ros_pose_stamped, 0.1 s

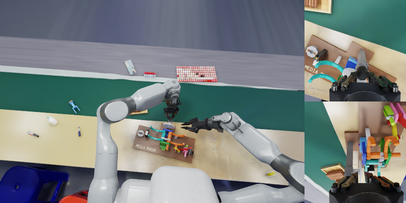R 427 -139 211, 12 69 -72, -99 17 0, 19. L 479 -64 199, -19 -7 -98, 33 -94 0, 26. Camera 69 37 1256, 44 2 -90, 8 -100 1
right_pose: {position: {x: 0.4270, y: -0.1392, z: 0.2115}, orientation: {x: -0.597, y: 0.708, z: 0.243, w: 0.288}}
right_gripper: {position: 0.0190}
left_pose: {position: {x: 0.4790, y: -0.0641, z: 0.1989}, orientation: {x: 0.980, y: 0.168, z: -0.101, w: 0.017}}
left_gripper: {position: 0.0259}

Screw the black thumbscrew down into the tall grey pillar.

right_pose: {position: {x: 0.4268, y: -0.1389, z: 0.2115}, orientation: {x: -0.597, y: 0.708, z: 0.244, w: 0.287}}
right_gripper: {position: 0.0197}
left_pose: {position: {x: 0.4794, y: -0.0649, z: 0.1992}, orientation: {x: 0.982, y: 0.156, z: -0.103, w: 0.018}}
left_gripper: {position: 0.0000}
